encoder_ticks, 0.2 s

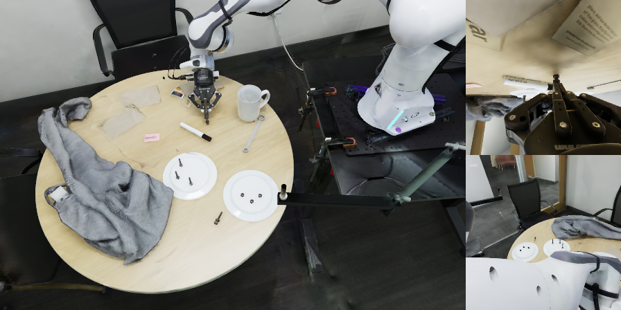R joints -68 87 40 -72 -6 114 -129, 525 -220 34, 6 79 -62, -99 10 3, 5. Camera 546 524 925, -9 -53 -85, -99 16 0
1270,3039,2507,1232,1978,3342,575,5

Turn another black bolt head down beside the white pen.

1273,3045,2507,1253,1975,3337,558,0
